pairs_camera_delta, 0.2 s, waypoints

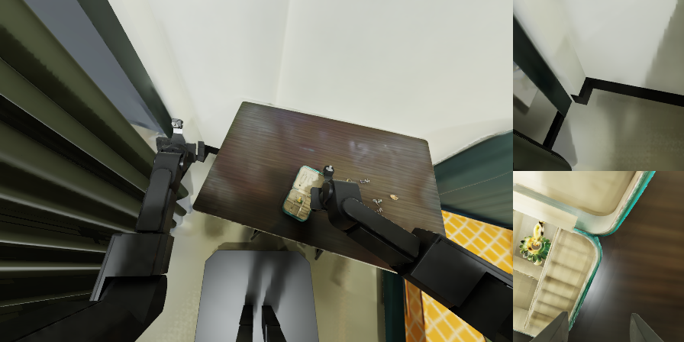R 211 117 591, 0 38 93, 99 13 -5, 35. L -256 -101 634, -11 -46 88, 98 8 16, 99. Base. Camera 643, 2 -48 -88

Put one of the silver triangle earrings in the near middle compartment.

R: position x=+35 y=+12 z=-8 rotation rx=-0.6 ry=-4.8 rz=-10.2 grip=+1 | L: position x=+0 y=+0 z=+0 | base forward=+0 left=+0 turn_left=+0.0
